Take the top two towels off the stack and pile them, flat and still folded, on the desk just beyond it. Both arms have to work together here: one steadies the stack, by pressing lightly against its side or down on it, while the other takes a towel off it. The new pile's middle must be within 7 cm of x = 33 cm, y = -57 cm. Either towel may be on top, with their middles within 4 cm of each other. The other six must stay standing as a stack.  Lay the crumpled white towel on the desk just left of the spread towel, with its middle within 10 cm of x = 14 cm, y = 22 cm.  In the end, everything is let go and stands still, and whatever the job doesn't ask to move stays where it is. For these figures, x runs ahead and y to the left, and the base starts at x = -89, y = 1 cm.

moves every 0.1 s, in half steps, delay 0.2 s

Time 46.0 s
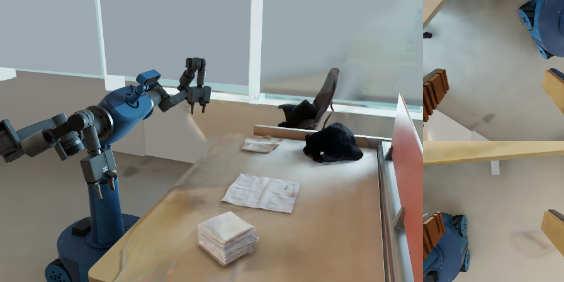C520 R402674589519598491460500408068 L481662825489599506414494449068

B518494494
B518494495
B517493495
B517493495
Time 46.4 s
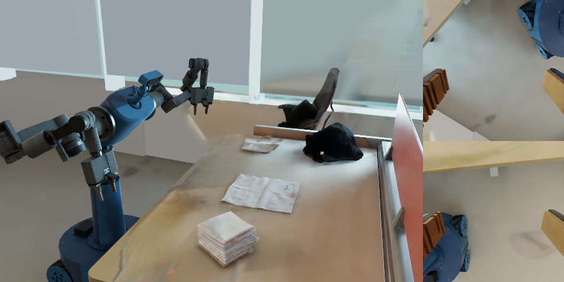C520 R404674586519598491459500409068 L485662820489599506413494450068

B517493495
B517493495
B518493495
B518493495
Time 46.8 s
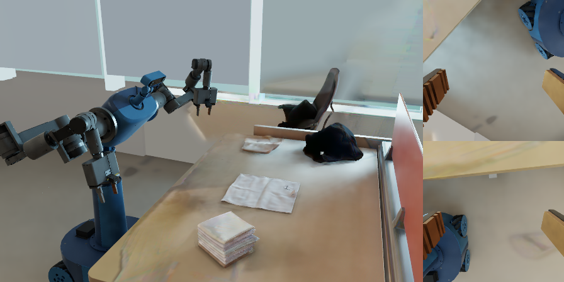C520 R406674582519598491458500409068 L490662816490599506413494451068

B518493495
B518493495
B517494495
B517494494
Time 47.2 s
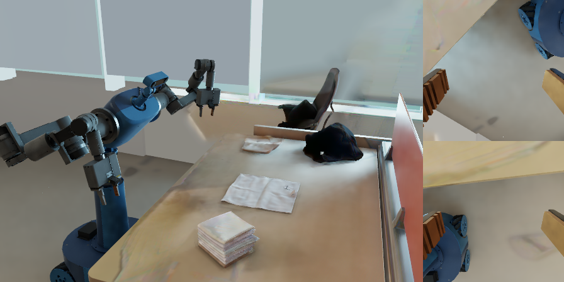C520 R409674578519598491457500410068 L494662811490599506413494452068

B517494494
B517493495
B518493495
B518493495
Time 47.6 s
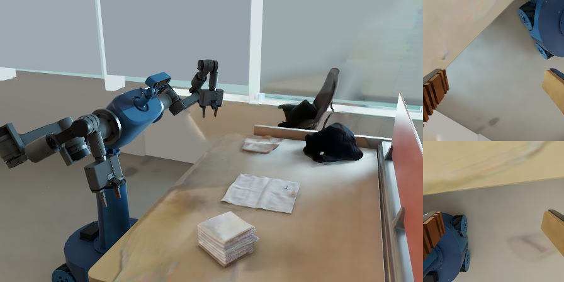C520 R411674574518598491456500410068 L498662806490599506412494453068

B518493495
B517493495
B517493495
B517493495
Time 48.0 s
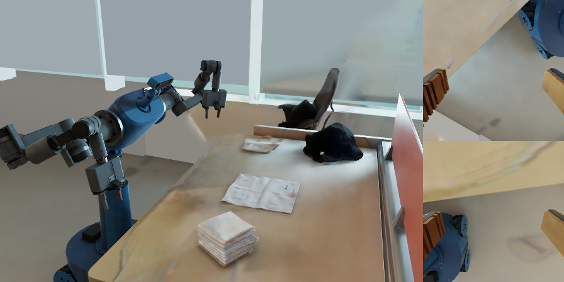C520 R413674570518598490455500410068 L503662802490599506412494454068

B518494494
B518494494
B518494495
B517493495
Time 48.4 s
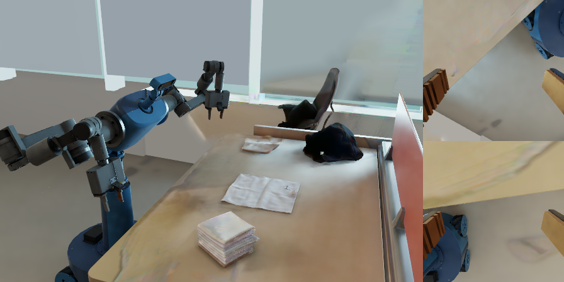C520 R415674565518598490454500411068 L507662796490599506411494455068

B517493495
B517493495
B518493495
B518493495
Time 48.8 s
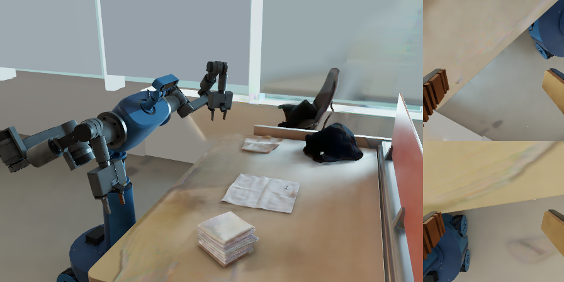C520 R417674562518598490454500411068 L511662792490599507411494455068

B518493494
B518493495
B517494495
B517494495
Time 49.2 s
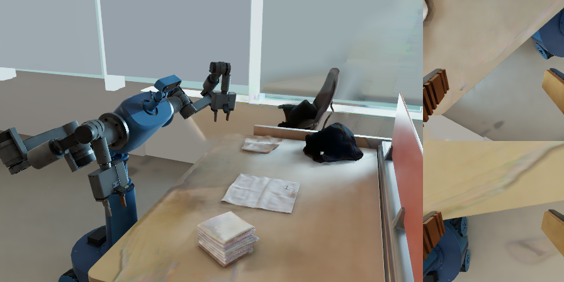C520 R419674558518598490453500412068 L515662787490599507410494456068

B517494495
B517493495
B518493494
B518493494
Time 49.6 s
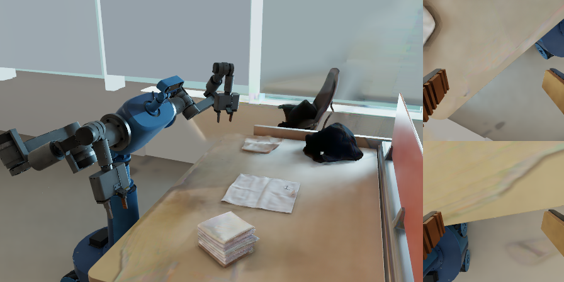C520 R421674554518598490452500412068 L519662782490599507410494457068

B513495496
B508497497
hold
hold
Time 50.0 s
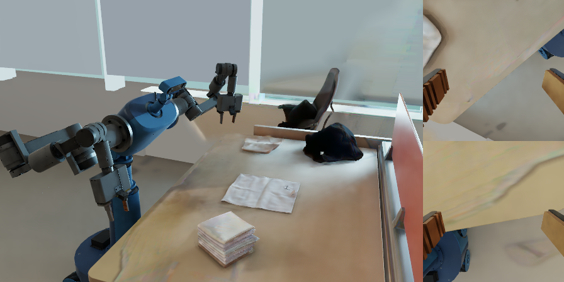C520 R422674550518598490451500413068 L523662777490599507410494458068

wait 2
L525512496503484496500
L550524491505470493500
L568536491507462487500
L578542493509458484500
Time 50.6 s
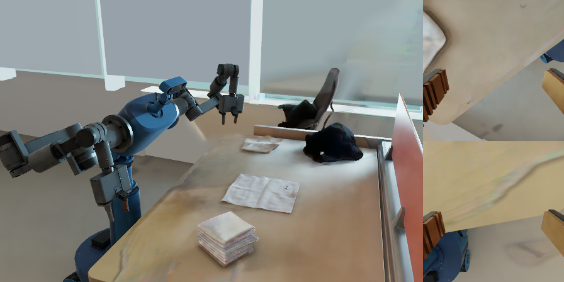C520 R423674550518598490451500413068 L529665776492599507415497448068

L583546499511458483500
L586548504513460482500
L578546506511466483500
L570544508510470481500
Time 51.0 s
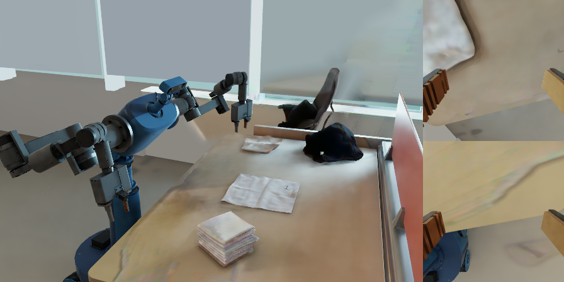C520 R423674550518598490451500413068 L544673775501599513434510426068

L557536508509476484500
L545530508507482487500
L525516505503492494500
L505504502
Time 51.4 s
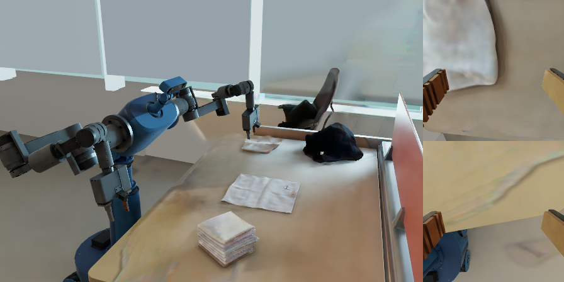C520 R423674550518598490451500413068 L558681777510597521453523415068

hold
hold
L508524502500494500493
L515548508500490500493
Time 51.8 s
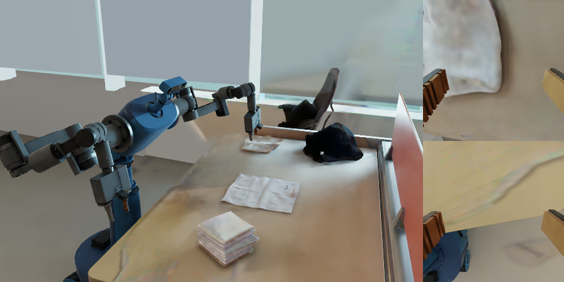C520 R423674550518598490451500413068 L560683777511597522456524414068

L516558512500490500491
L514562513500488500492
L511560512500492500490
L508554511500498500492
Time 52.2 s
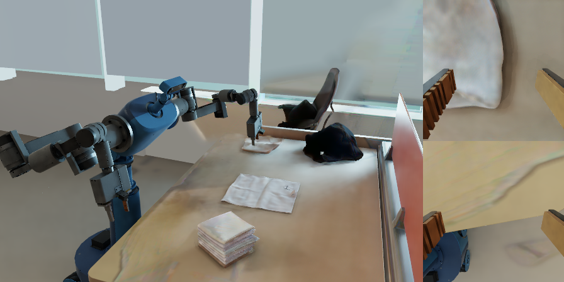C520 R423674550518598490451500413068 L563692778510597522461524411057

L506540511501500502490
L502530508501500502492
L501516502500500500460
L500504500500500500460
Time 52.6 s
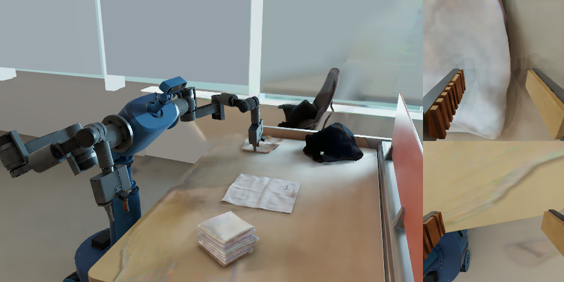C520 R423674550518598490451500413068 L565703780509597522463524410043

L500500500500500500484
L500500500500500500491
L500500500500500500491
L500500500500500500491
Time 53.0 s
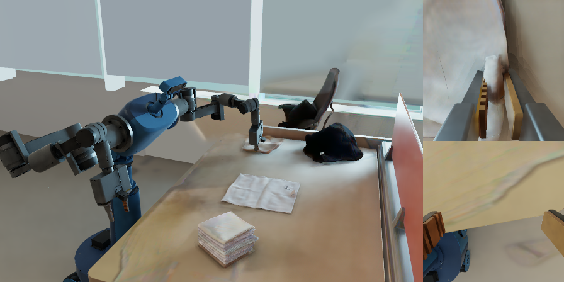C520 R423674550518598490451500413068 L566704781509597523463525410010

hold
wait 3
L499470498
L501440497
L503412496
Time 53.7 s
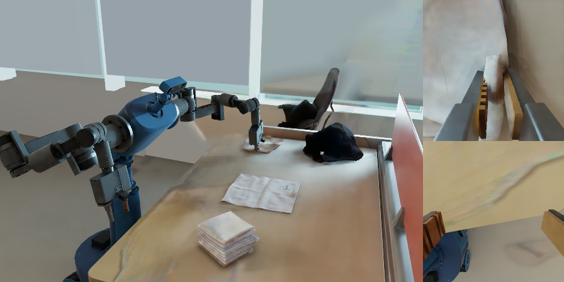C520 R423674550518598490451500413068 L565703781509597523463524410010

L502394495
L501386493
L502380490
L505382470
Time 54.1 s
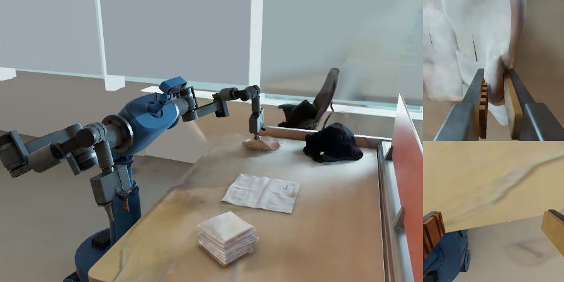C520 R423674550518598490451500413068 L565683781509597523464525410010

L506388452
L511416419
L513442398
L511496390
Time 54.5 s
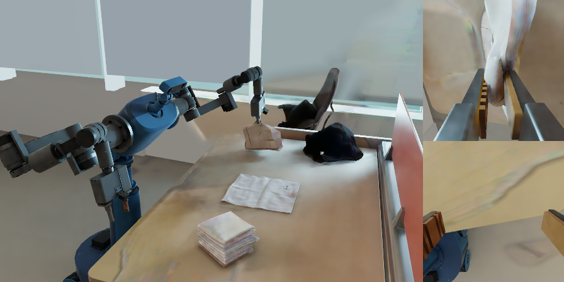C520 R423674550518598490451500413068 L566659773509597523464524410010

L512542391
L512566399
L510578404
L508586409
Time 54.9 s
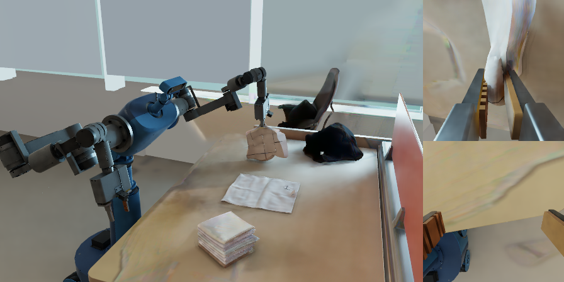C520 R423674550518598490451500413068 L569661750509597522464524410010

L509588416
L508592421
L504594427
L504586439
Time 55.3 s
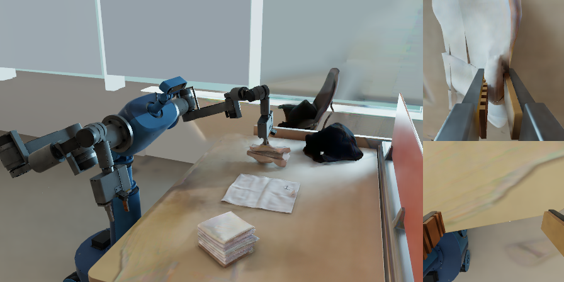C520 R423674550518598490451500413068 L571679731509597522463524410010

L503576451
L503560462
L502548474
L501526486502500499519
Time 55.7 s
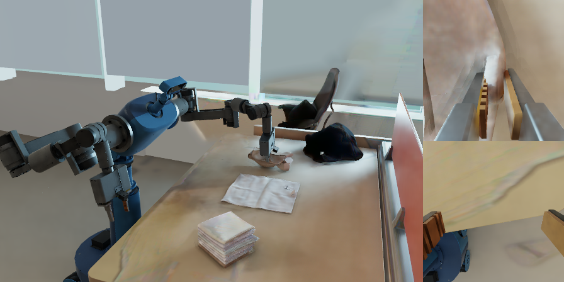C520 R423674550518598490451500413068 L573696719509597522463524410010

L500506496500500500519
L500502500500500500505
hold
hold
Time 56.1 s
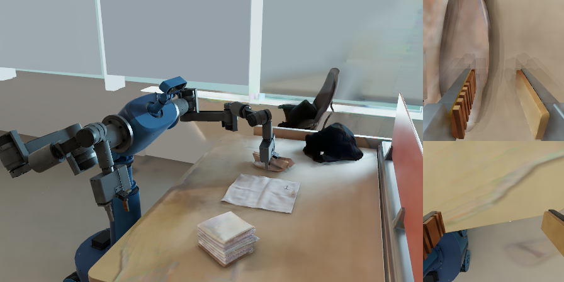C520 R423674550518598490451500413068 L573701716509597523463525410028

hold
hold
hold
hold
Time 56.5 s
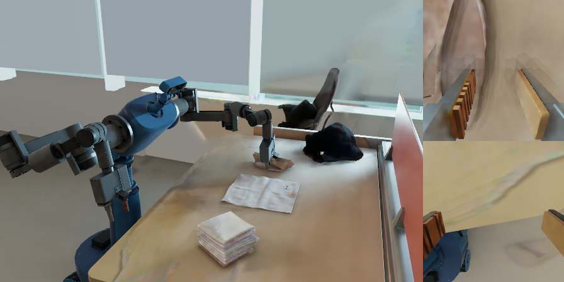C520 R423674550518598490451500413068 L573701716509597523463525410028

hold
hold
hold
hold
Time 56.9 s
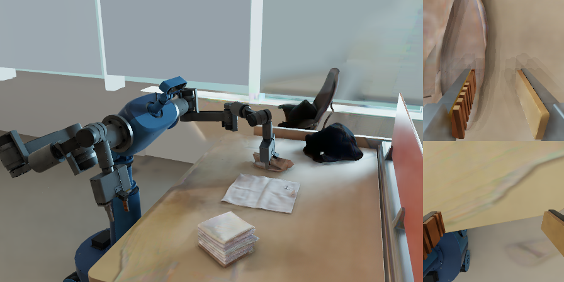C520 R423674550518598490451500413068 L573701716509597523463525410028

L498478496
L497456495
L497438490
L498426488
L498430488
L497436490
